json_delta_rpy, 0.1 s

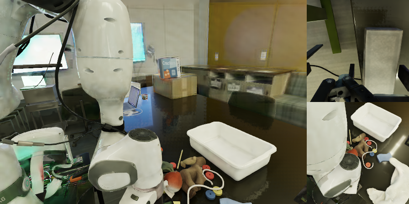R 357 -117 26, 0 0 -100, 99 -17 0, 72. Camera 261 -432 555, 36 88 -30, 92 -40 -7

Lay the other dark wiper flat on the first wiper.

{}
